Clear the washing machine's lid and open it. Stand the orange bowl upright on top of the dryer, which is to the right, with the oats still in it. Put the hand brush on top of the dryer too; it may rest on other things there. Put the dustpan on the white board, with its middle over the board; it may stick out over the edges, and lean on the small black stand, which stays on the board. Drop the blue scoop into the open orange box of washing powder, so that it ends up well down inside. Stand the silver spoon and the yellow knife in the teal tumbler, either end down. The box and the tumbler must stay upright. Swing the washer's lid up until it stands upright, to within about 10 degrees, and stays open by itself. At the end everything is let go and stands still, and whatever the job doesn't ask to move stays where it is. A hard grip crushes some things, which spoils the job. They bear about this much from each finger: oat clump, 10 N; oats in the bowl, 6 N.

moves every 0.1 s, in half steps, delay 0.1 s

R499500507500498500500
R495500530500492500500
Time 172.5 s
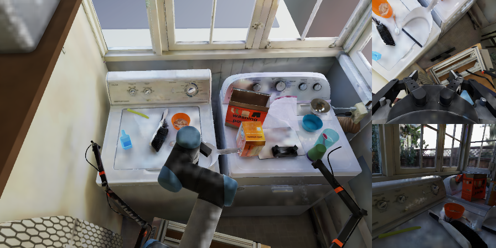C554 R500728351499600500574501433085

R490500565500482500500
R478504609500468500500
R462514654500456500500
R438530696500444500500
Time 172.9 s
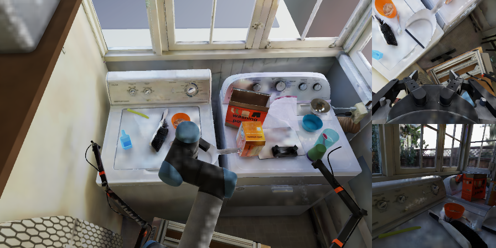C554 R498728360499600500580501440085

R408550733500434500500
R417546688500446500500
R387570704499442498500
R351596715499436498500
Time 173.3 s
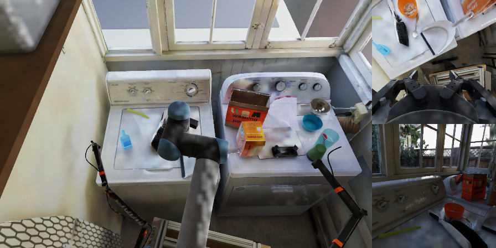C554 R489732385499600500592501461085

R372584672499448498500
R334614685499440498500
R371590633500456500500
R331622645500448500500
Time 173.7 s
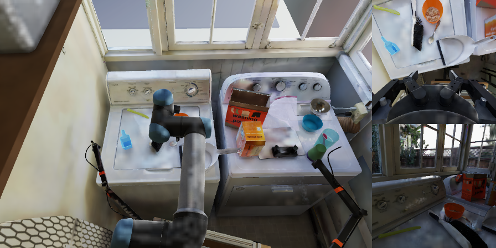C554 R472743408500600500599500484085

R291652649500442500500
R324630618500452500500
R290658615500446500500
R343620575497462499500
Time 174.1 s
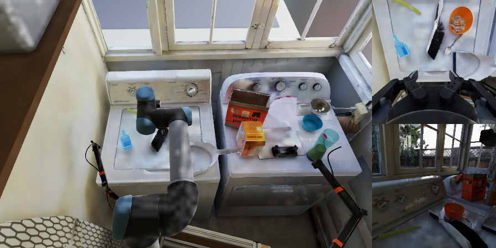C554 R451758424500600501600500505085

R317642571497456499500
R303658562499454498500
R341630544500464500500
R337634535500464500500
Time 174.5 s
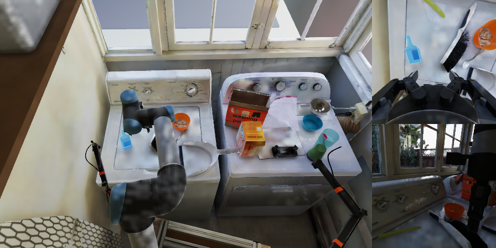C554 R430775433500600500597500523085

R356622523500468500500
R381602515500474500500
R414574507499482498500
R447548502497488499500
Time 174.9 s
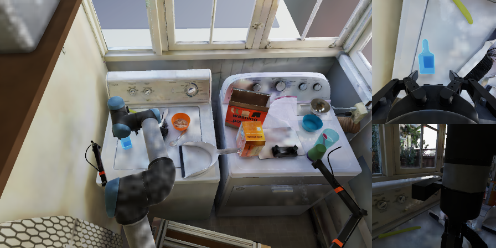C554 R415787436500600501594500533085

R471528499497494499500
R487516499
R493512499
R497508497
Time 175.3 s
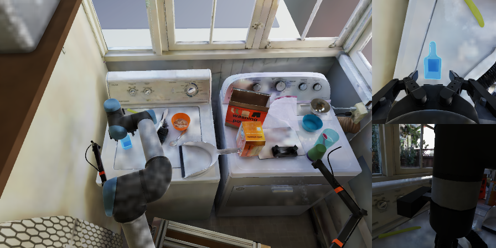C554 R410790436500600500593500536085

R497508497
R498506496
hold
hold
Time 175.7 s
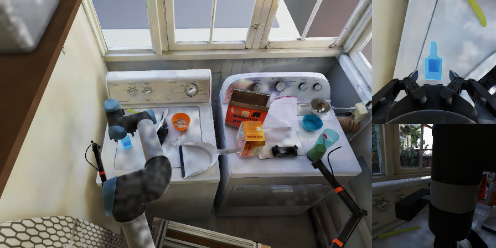C554 R410791436500600500593500537085

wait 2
R499526503
R497574508
R497598508500502500500
R497588508
R497564503
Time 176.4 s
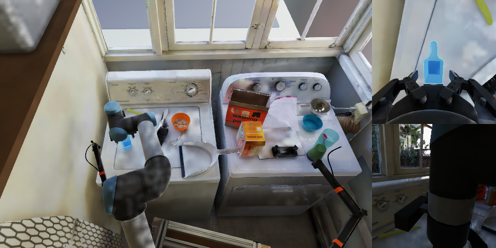C554 R410799437500600499593500536085

R499538503
R498520501
R500510500
R500506500
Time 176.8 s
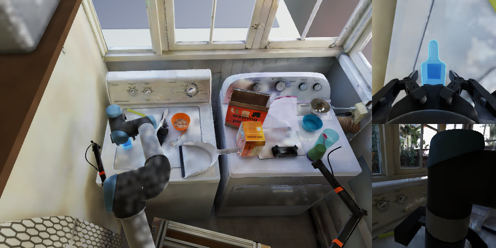C554 R410803437500600499593500536085

hold
hold
hold
hold
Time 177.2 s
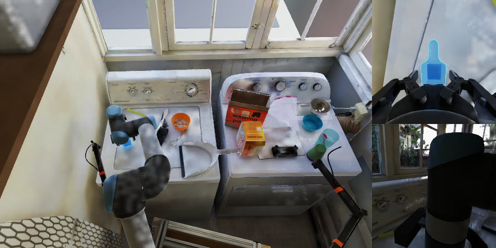C554 R410804437500600499593500536085

hold
R500498500500500500460
R500498500500500500460
R500498500500500500460
hold
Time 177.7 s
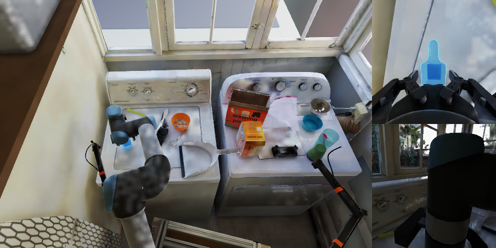C554 R410804437500600499593500536070

R500498500500500500460
R500498500500500500460
R500498500500500500460
R500498500500500500460
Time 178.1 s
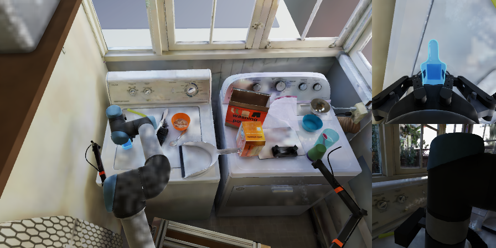C554 R410804437500600499593500536047

R500498500500500500460
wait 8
R503472501503506501490
R505448502503512503490
R536412509503518503490
R567384516504522505490
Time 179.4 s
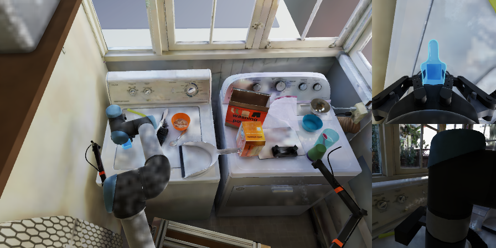C554 R410801437500600500594500533047

R599368524504524505490
R587390523505518502490
R599388526505518502490
R609384529505520502490
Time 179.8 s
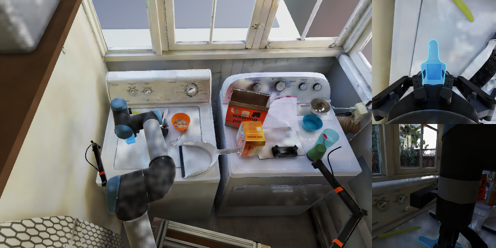C554 R418790438499600501597501526047

R623374531506522504490
R600396528505518502490
R607392528505518502490
R614386529505520502490
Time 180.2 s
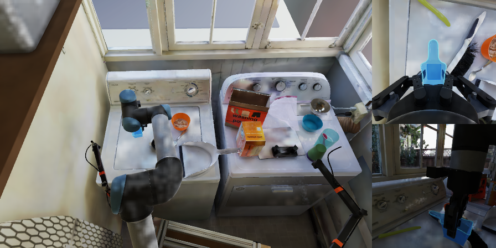C554 R432776442498600502598502517047

R626376533506522504490
R601398525503518503490
R608392527506518504490
R613386527506520504490
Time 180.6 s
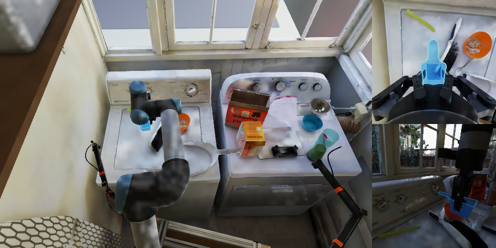C554 R445765445497600504600503510047

R625374531506522504490
R601396525505518502490
R608390527505518502490
R615386526505520502490
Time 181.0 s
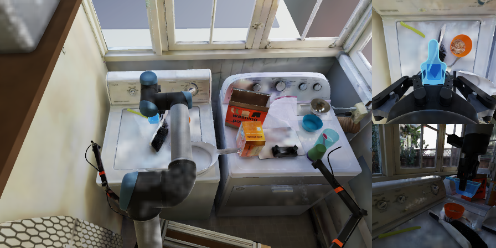C554 R458753448496600506600504502047

R593406520503516503490
R569428515503512503490
R542452508503508501490
R524470505
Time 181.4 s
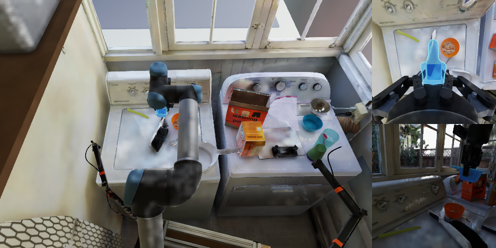C554 R468743451495600507600505496047

R512480504
R507484501
R504488500
R504492500
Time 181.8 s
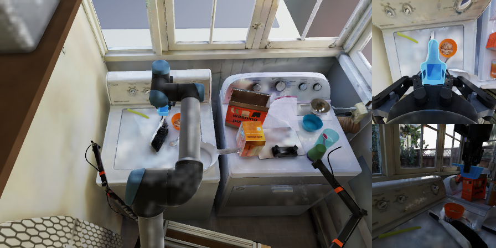C554 R470741451495600507600505495047

R502496499
hold
hold
hold
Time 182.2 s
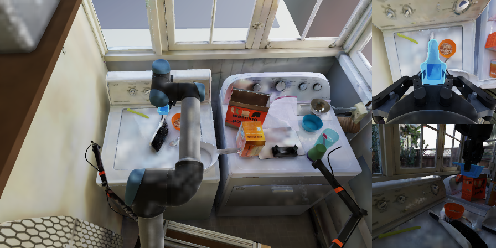C554 R470740451496600508600505494047

hold
R498504501
R498504501
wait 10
R506500504500502500490
R523498514503512501490
R552498533505526502490
R589494554508546503490
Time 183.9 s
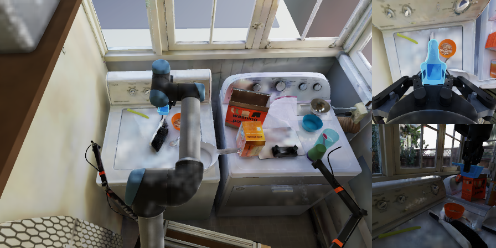C554 R470741452496600508600505493047

R628494575510564504490
R667492591511582506490
R702492601514598507490
R735490604517610510490
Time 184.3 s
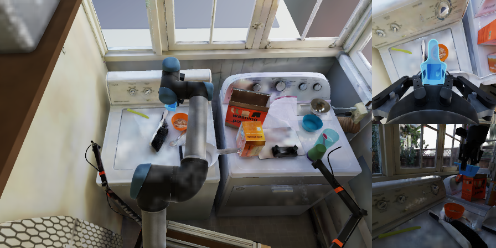C554 R486741461497599513594507466047

R691492579515588509490
R711492575517594510490
R731492572518600512490
R762492569521612513490
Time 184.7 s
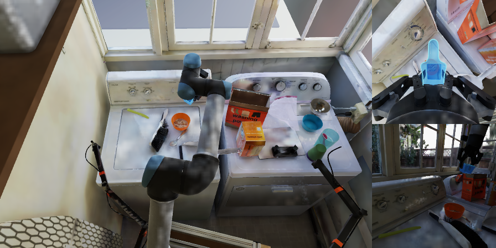C554 R508741470499598519575513436047

R714494552517590510490
R728494544518594512490
R737496534519596514490
R753496526521602515490
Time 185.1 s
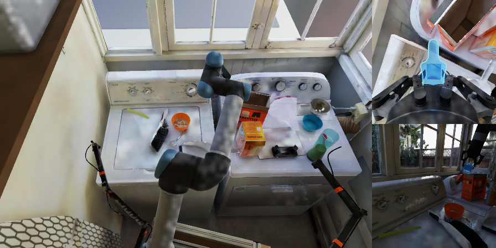C554 R535740478503597525543522412047

R703496516518580512490
R700496508518578512490
R691496501518574512490
R684496496517570510490
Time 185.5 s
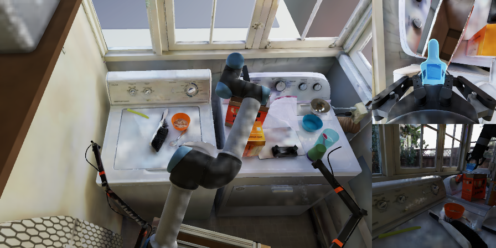C554 R564741480509595531504530405047

R664496493517564510490
R629494492514548507490
R586494495509532505490
R554494495505520502490
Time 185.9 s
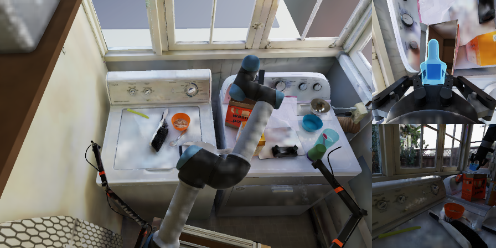C554 R582741480513593534479536409047

R531494496503510501490
R518496497503506501490
R512496497
R508496499
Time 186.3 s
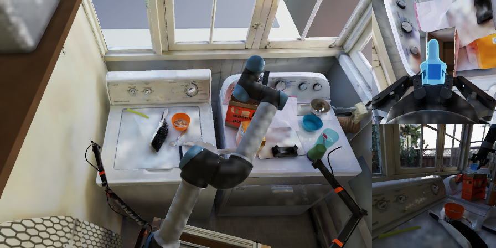C554 R585740479514593534476537410047

R506496498
R504498498
hold
hold
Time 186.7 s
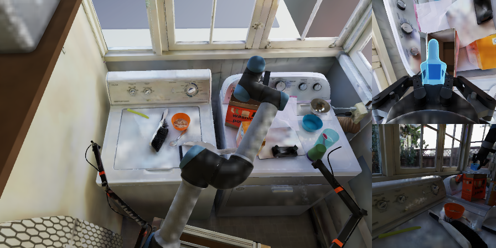C554 R586740479514593534475537411047

hold
hold
R497496499
R497496499
R498496501
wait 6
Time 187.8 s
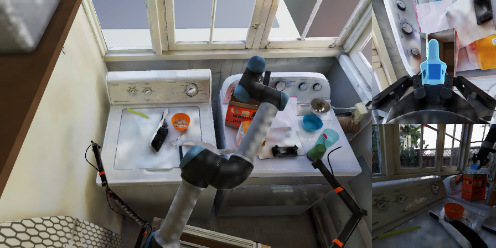C554 R586740479514593535475537411047

hold
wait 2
R500520500
R502550499499498498490
R502566499
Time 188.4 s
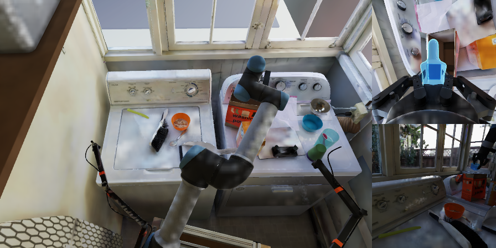C554 R586741479514593535475537411047

R501556497
R501538497
R501518497
R501506497
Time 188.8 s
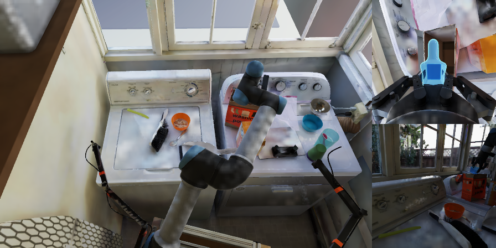C554 R586748479514593534476537410047

hold
R501496497
R501496497
R499496498
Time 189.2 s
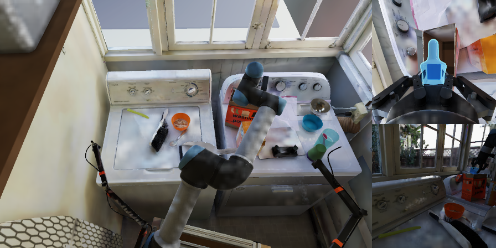C554 R586748479514593534476537410047

hold
hold
hold
hold
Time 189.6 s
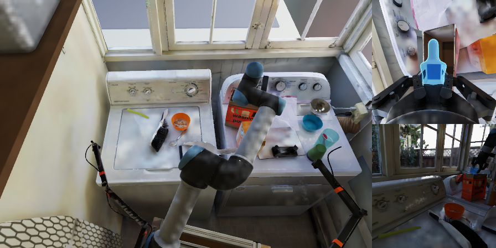C554 R586748479515593535476537410047

hold
R501500502498500501525
R500500500498500501525
R501502502498500501525
R501504502498500501525
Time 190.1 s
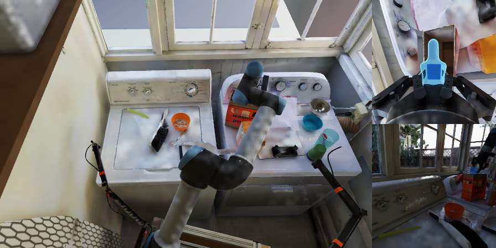C554 R586747479515593534476537410054

R501506502500500500519
R501506502500500500505
R500506500
R500506500
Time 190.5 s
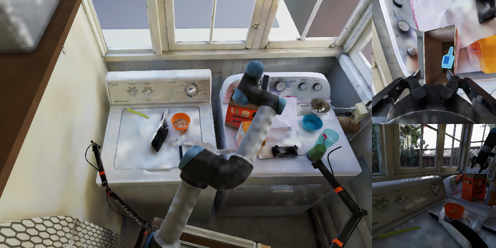C554 R586747479515593534476537410072

R500506500
hold
hold
hold
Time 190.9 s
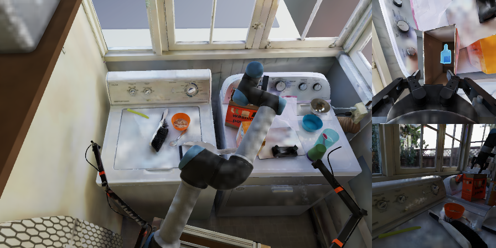C554 R586748479515593534476537410072

hold
hold
R500496500
R500496500
R500496500
R500496500
R500496500
R500496500
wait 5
R497478499500494500462
R495456498498490501462
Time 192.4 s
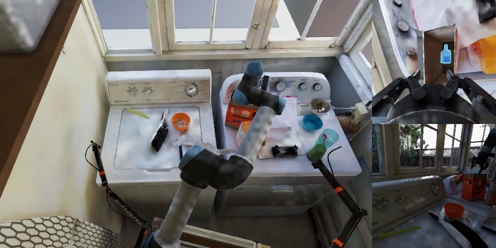C554 R586748479515593534476537410072

R470428484498486501462
R447408472498484501490
R425398460497484499476
R407388452497482499491
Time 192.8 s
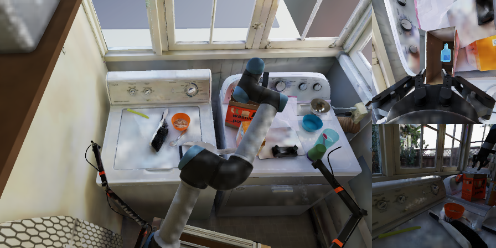C554 R582739477512593534481536409034

R423414460497486499500
R445442471498490501500
R466468481
R483486490
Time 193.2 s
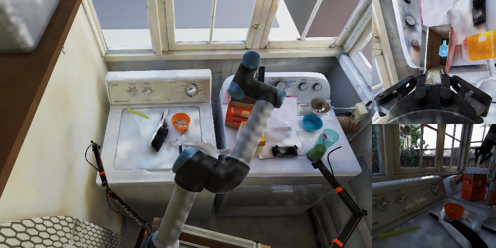C554 R574729473511593534486536408034

R491494493
R494498496
R497500497
hold
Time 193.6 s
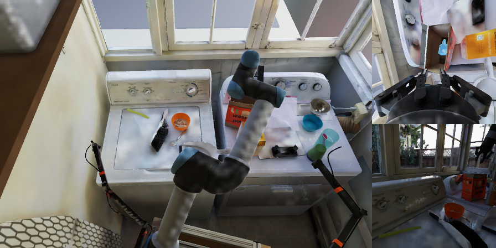C554 R573728472510593534487535407034

hold
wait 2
R494508502499498498500
R477526507497488499500
R449552512495472498500
